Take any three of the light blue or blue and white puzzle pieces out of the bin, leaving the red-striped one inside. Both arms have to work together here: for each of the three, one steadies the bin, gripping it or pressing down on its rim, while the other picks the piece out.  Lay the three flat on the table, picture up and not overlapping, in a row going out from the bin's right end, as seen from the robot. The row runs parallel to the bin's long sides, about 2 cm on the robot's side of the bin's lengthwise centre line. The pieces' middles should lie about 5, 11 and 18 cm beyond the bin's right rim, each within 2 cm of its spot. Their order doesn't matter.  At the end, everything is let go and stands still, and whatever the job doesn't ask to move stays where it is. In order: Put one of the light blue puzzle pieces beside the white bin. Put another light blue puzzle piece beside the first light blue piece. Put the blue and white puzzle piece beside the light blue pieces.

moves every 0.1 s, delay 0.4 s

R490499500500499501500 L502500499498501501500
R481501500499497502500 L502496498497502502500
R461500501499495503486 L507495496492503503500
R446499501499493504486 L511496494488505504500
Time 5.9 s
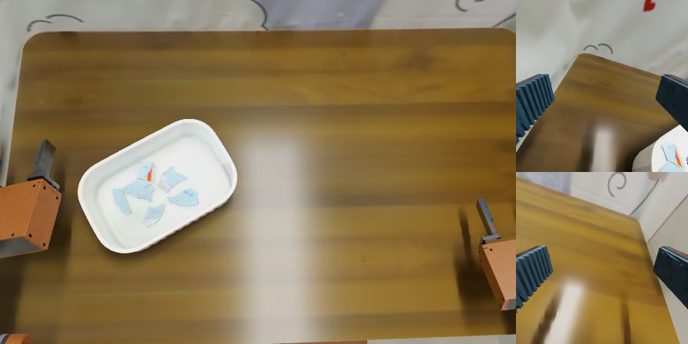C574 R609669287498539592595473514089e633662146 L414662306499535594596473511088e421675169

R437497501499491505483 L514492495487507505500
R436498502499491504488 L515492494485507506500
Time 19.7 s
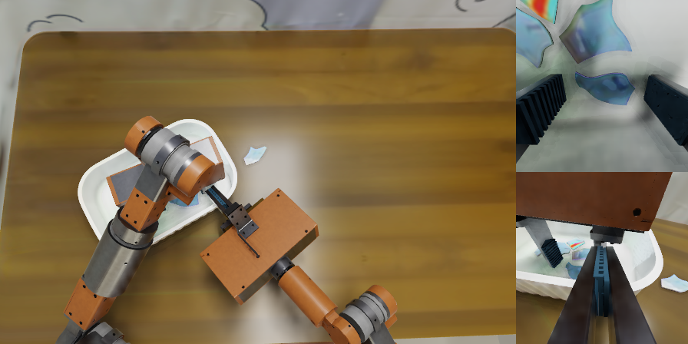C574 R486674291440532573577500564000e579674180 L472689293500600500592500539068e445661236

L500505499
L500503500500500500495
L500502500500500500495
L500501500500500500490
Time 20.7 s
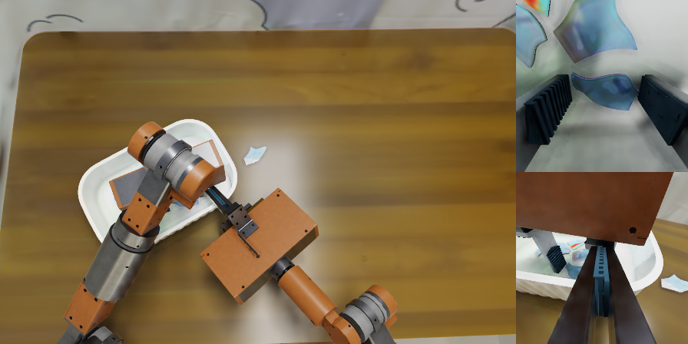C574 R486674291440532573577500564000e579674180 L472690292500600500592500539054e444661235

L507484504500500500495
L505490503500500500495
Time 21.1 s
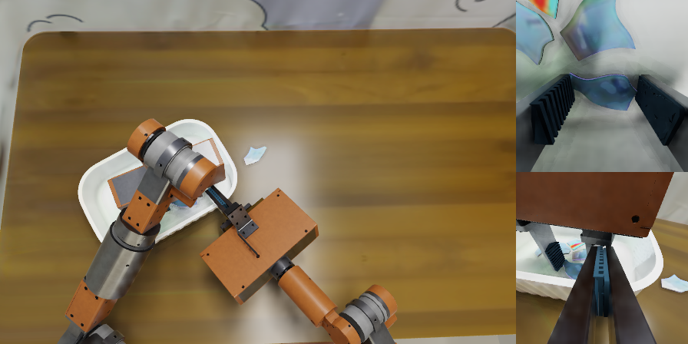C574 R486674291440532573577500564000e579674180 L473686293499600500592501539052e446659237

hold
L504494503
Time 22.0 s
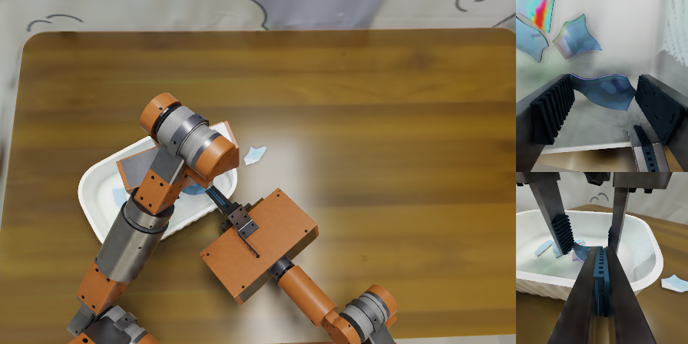C574 R486674291440532573577500564000e579674180 L480675297499600500594501535052e453652245

L522499513500523500500e495483519
R501501499 L522499513501523500500e495482519
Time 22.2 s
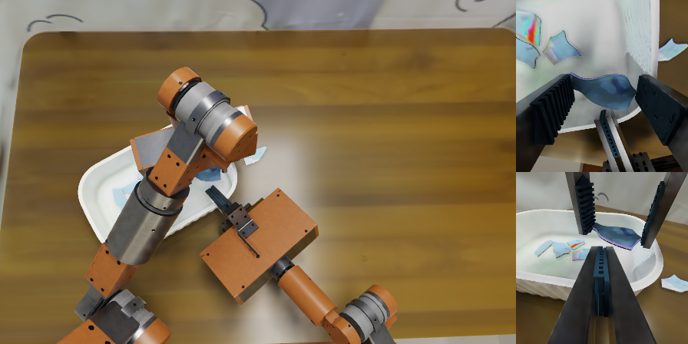C574 R486674291440532573577500564000e579674180 L486671300499600499597501524052e455647249

R501500499 L520499514501522501500
R500500500 L522500514500522501500
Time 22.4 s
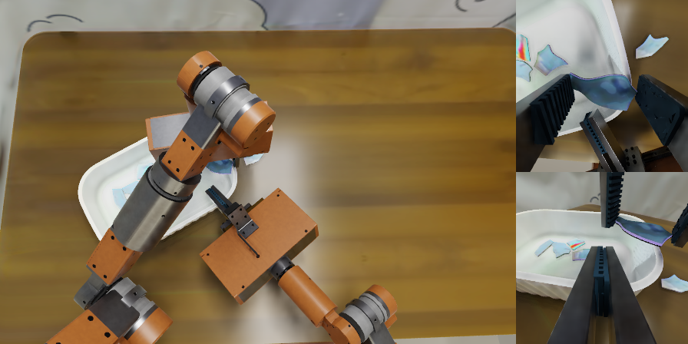C574 R486674291440532573577500564000e579674180 L491671304500600499600501508052e455643253

L524510516500518500500
R500501500 L527519517500514500500
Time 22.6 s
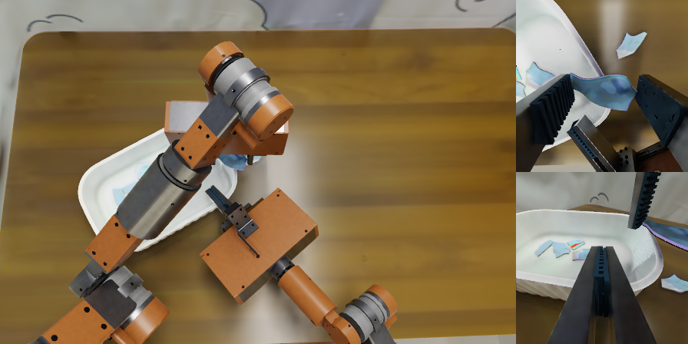C574 R486674291440533573577500564000e579674180 L497671307500600500599500486052e454638257

L529530518500508501500
L530538518500504501500
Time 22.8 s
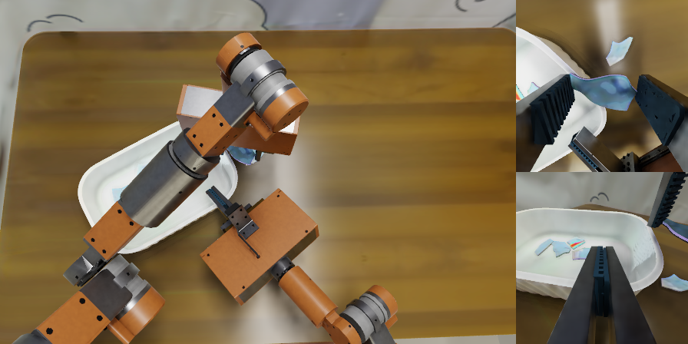C574 R486674291440533573577500564000e579674180 L501671309499600500596500473052e455635260

L524534514e515480505
L518527510500502500500e512481505
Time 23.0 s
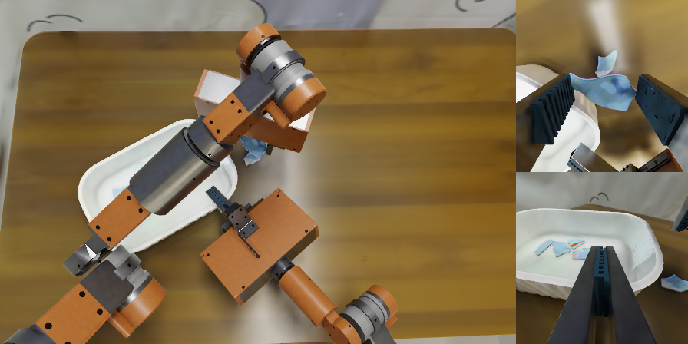C574 R486674291440533573577500564000e579674180 L508677314500600500593500462052e458631262

L508515506
L502506501
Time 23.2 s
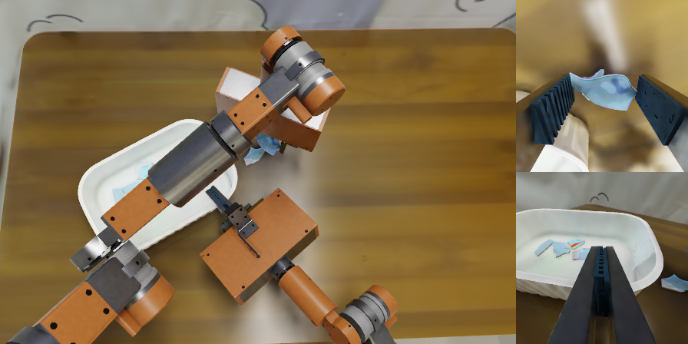C574 R486674291440533573577500564000e579674180 L513684317500600500592500460052e461628263

R500501500 L500502501500500500514
L500501500500500500513
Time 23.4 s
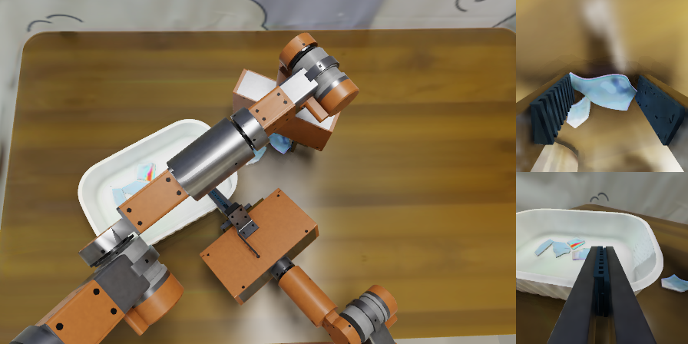C574 R486674291440533573577500564000e579674180 L517690320500600500591500459052e463624263

L501500500500500500506
hold
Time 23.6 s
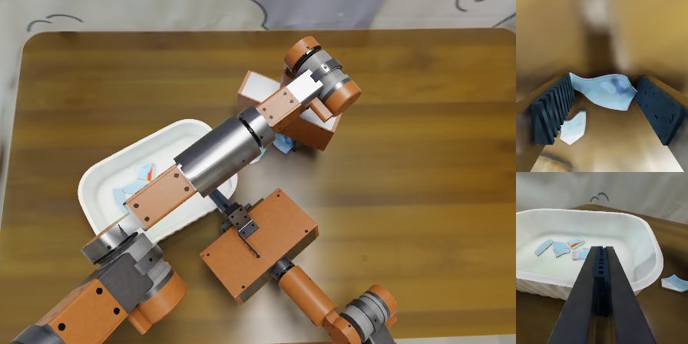C574 R486674291440533573577500564000e579674180 L517691320500600500591500459055e464623264

hold
hold
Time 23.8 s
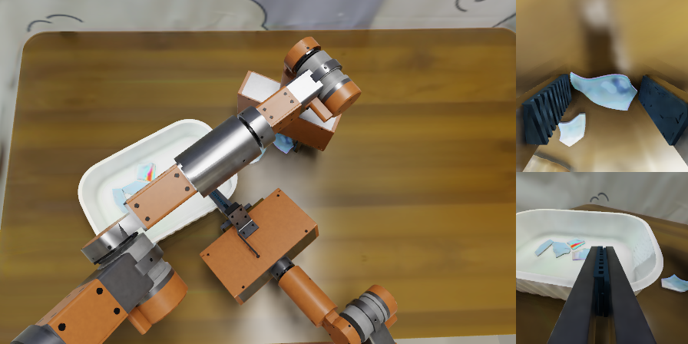C574 R486674291440532573577500564000e579674180 L517692320499600500591501459065e464623263

hold
R500501499
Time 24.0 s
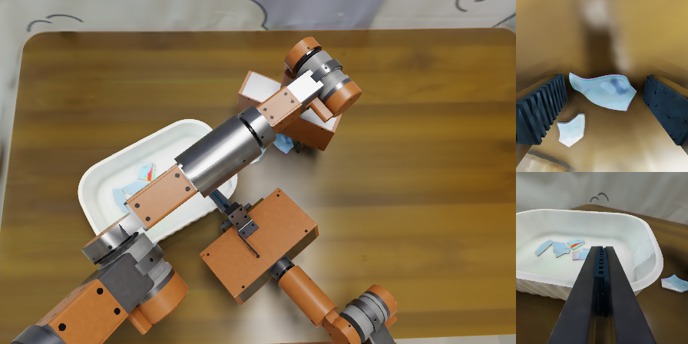C574 R486674291440532573577500564000e579674180 L518692320499600500591501459065e464623263

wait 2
L498495499
L496490499500502500500
L487478496500505500500
L477467493500508500500
L468464491500511500495
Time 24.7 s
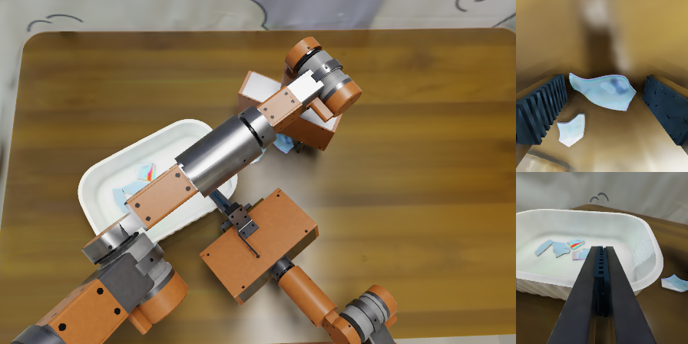C574 R486674291440532573577500564000e579674180 L518690320500600500591500458065e464623264

L462465489500512500495
L456475488501514500490e457514506
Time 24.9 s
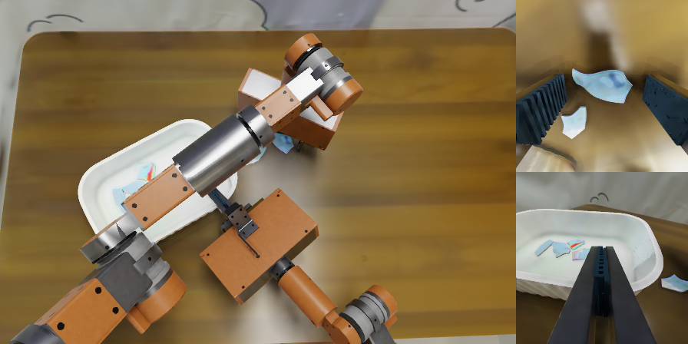C574 R486674291440532573577500564000e579674180 L515686319499600500590500455065e461624264

L452485486501516500491e453517504
L447499485500516500491
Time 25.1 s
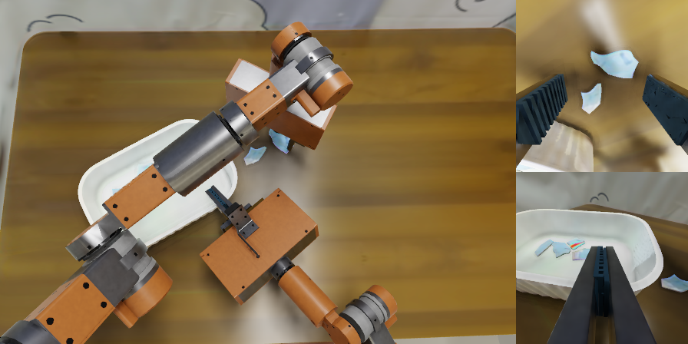C574 R486674291440532573577500564000e579674180 L509678317499600500585501448063e456626265

L448508484500516500494
L451522485500515500500
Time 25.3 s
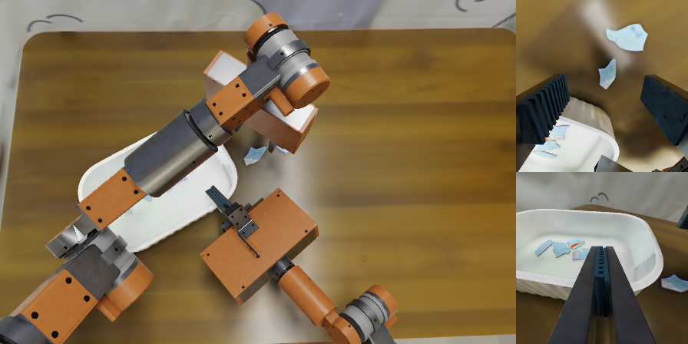C574 R486674291440532573577500564000e579674180 L501671314500600500579500439058e448629266

L456533486500515500500
L464536488499511501500
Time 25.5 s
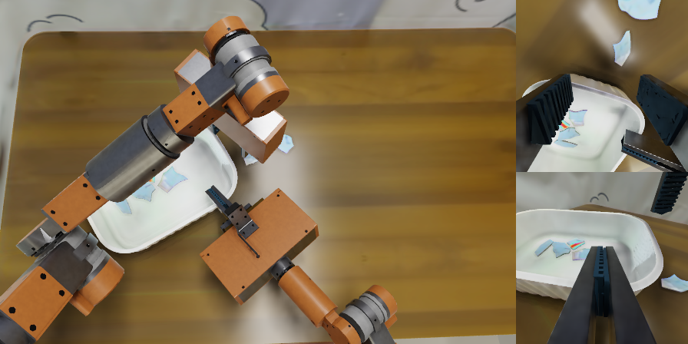C574 R486674291440532573577500564000e579674180 L490670311500600501571500430052e438633266

L471534490499508501500
L483523494500505500500
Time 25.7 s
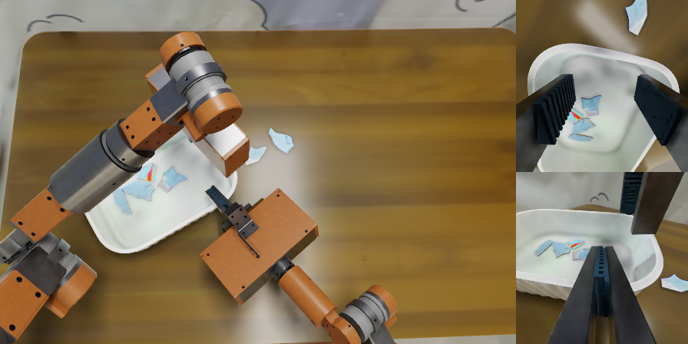C574 R486674291440532573577500564000e579674180 L480674308500600501562500422050e427638264

L491513497
L497506498
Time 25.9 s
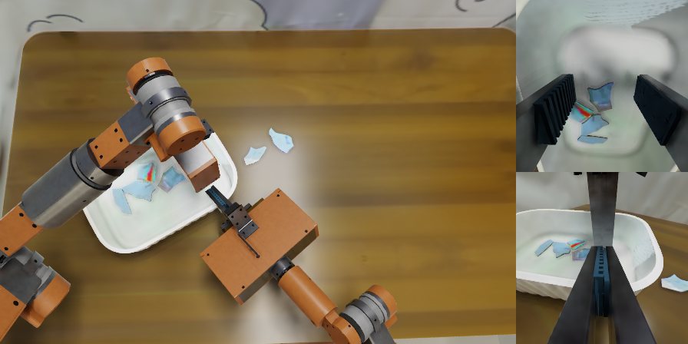C574 R486674291440532573577500564000e579674180 L472682305500600500555500417050e419643260

R500501500 L499502499
hold
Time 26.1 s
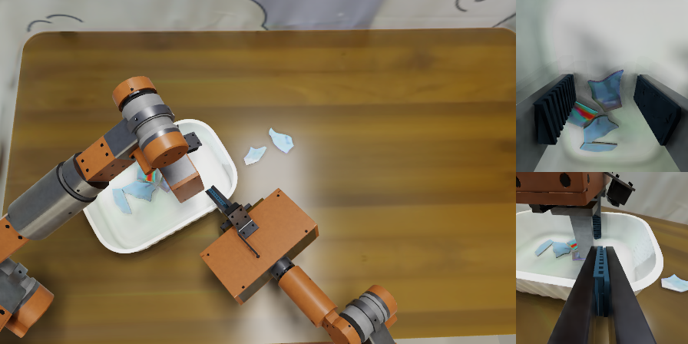C574 R486674291440532573577500564000e579674180 L468687303500600499551500414050e415645258

hold
hold
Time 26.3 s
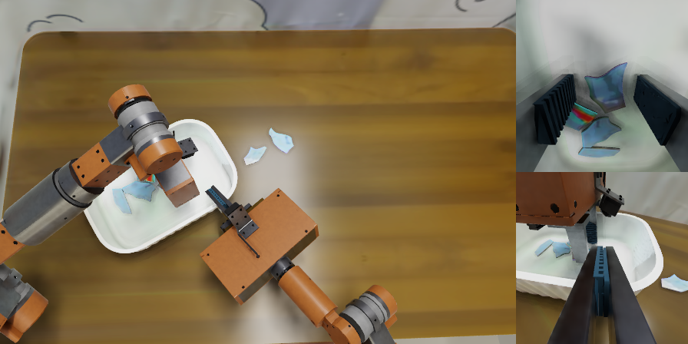C574 R486674291440532573577500564000e579674180 L468688303500600500551500414050e413646257

L500502500
L500505501
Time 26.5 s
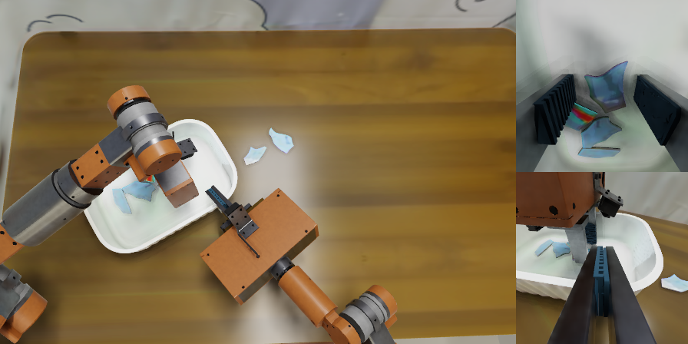C574 R486674291440532573577500564000e579674180 L468688303500600500551500414050e413646257

L500506500
L500505500
L500503500500500500495
L500502500500500500495
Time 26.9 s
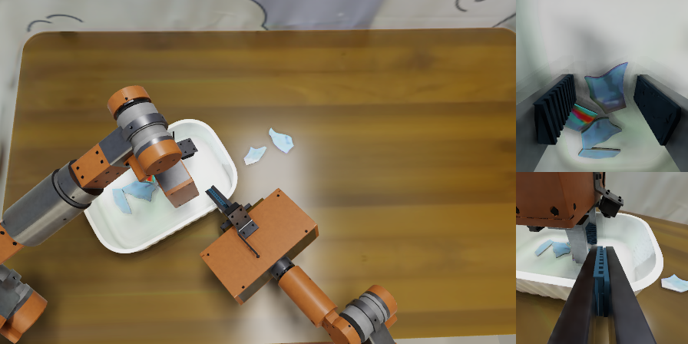C574 R486674291440532573577500564000e579674180 L468689303501600500551500414050e413646257

L499501500500500500490
L500500500500500500490
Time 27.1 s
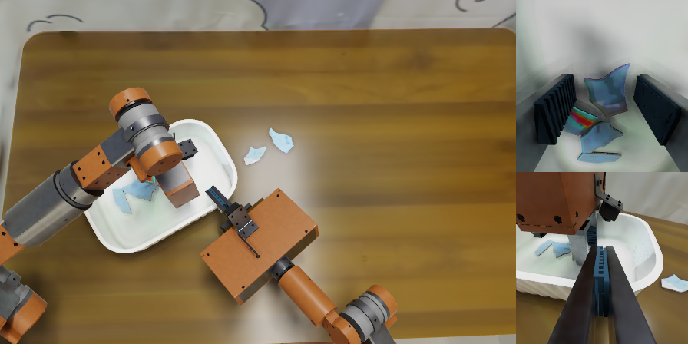C574 R486674291440532573577500564000e579674180 L468690303501600500551500414050e413647256

L500500500500500500490
L500500500500500500490
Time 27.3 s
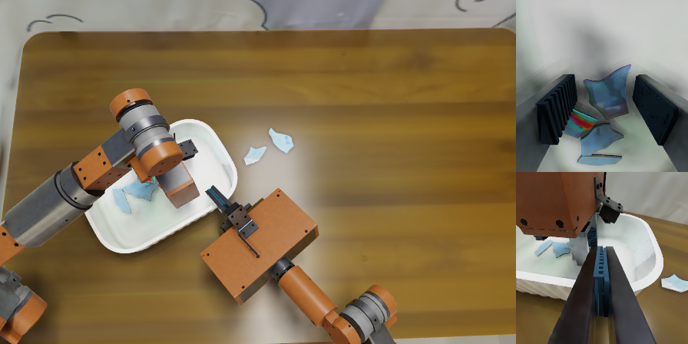C574 R486674291440532573577500564000e579674180 L468690303501600500551500414046e413647256

L501494500500500500490
L502487501500500500490
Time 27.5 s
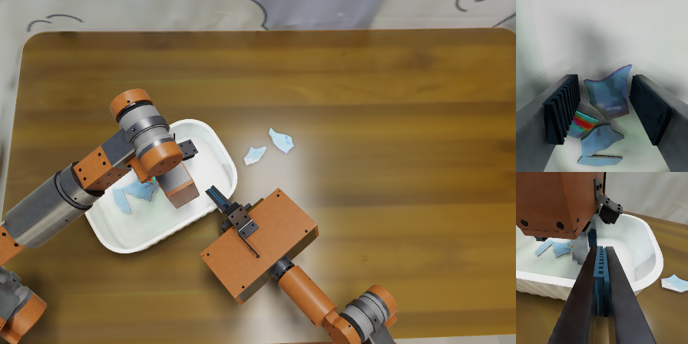C574 R486674291440532573577500564000e579674180 L468690303501600500551500414039e413647256

L504485502500500500495
L506484504500500500495
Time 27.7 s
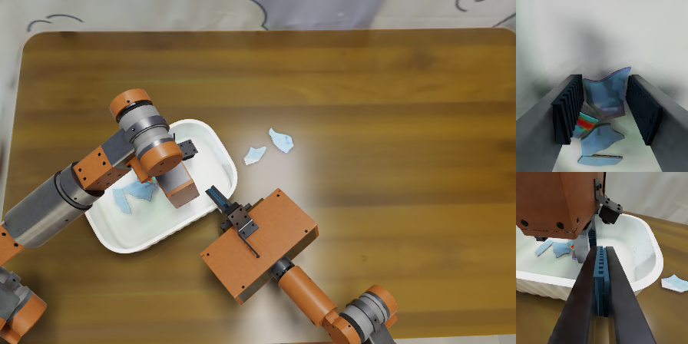C574 R486674291440532573577500564000e579674180 L468690303501600500551500414035e413647256

L504490503500500500495
L502497501500500500505
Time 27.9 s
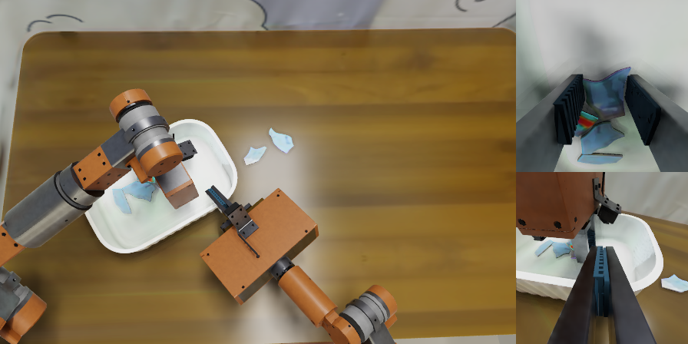C574 R486674291440532573577500564000e579674180 L467689303500600500550500414034e414646257

hold
hold
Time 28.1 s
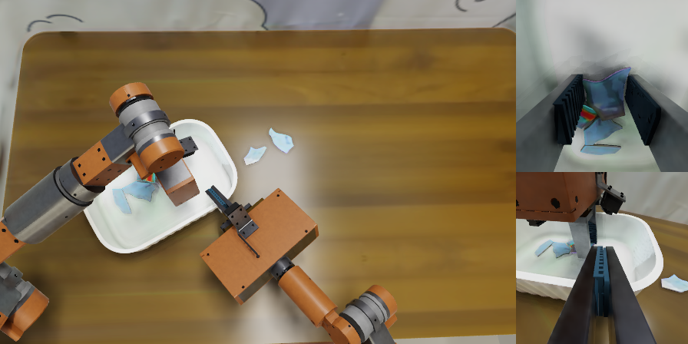C574 R486674291440532573577500564000e579674180 L469685304500600500550500414035e415645258

hold
hold
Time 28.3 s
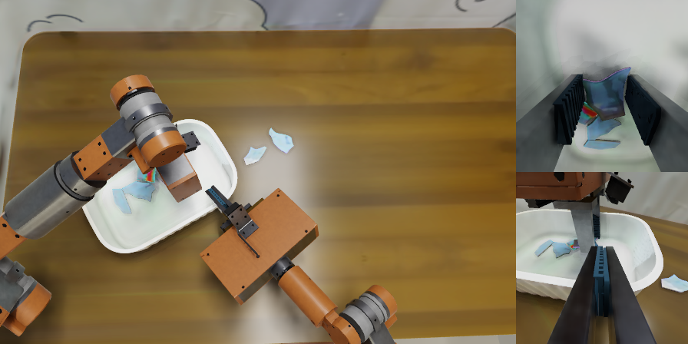C574 R486674291440532573577500564000e579674180 L469684304500600500550500414035e415644259

R500502500
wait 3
L505494502
R500500500 L510488504501499499500
L521476509502498497500
L529468512503497496500
L539471516504497496500
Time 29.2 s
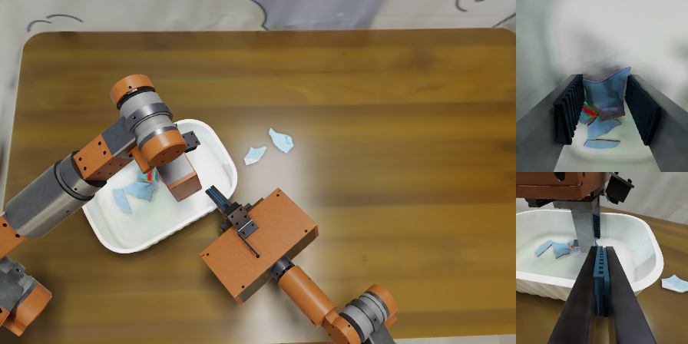C574 R486674291440532573577500564000e579674180 L470684304499600499550500414035e416644260

L545479518503497496500
R500500499 L550489519503496495500
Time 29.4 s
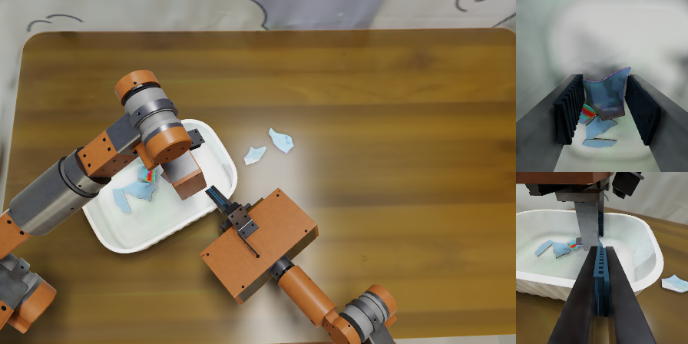C574 R486674291440532573577500564000e579674180 L473680306501600501552500415035e420642262

R501500499 L552497520504496495500
R500501500 L551507518503497495500
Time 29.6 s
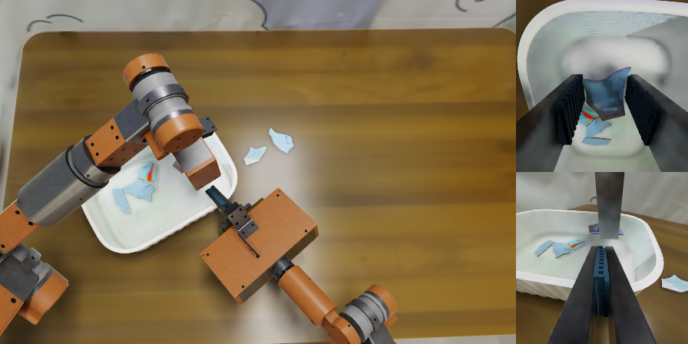C574 R486674291440532573577500564000e579674180 L481673309505600503554500416035e425638264

L551514518503497495500
L550519518503497496500
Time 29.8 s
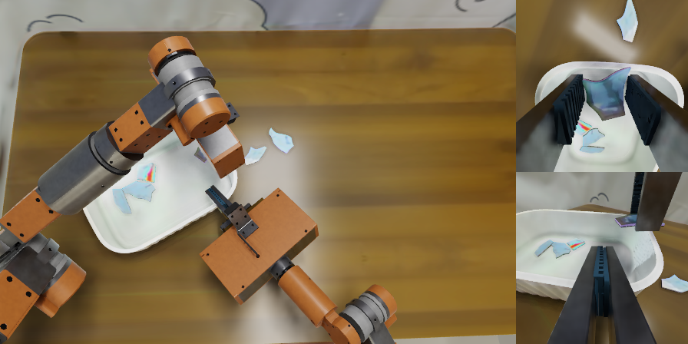C574 R486674291440533573577500564000e579674180 L492670314508599506557500418035e433635266

L549522517503497496500
L547523517502497496500
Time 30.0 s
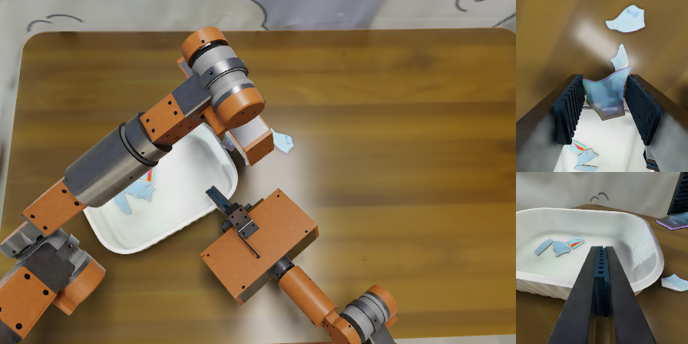C574 R486674291440533573577500564000e579674180 L505673319513599509559500419035e441632266

L546523516502497497500
L535519512502498498500
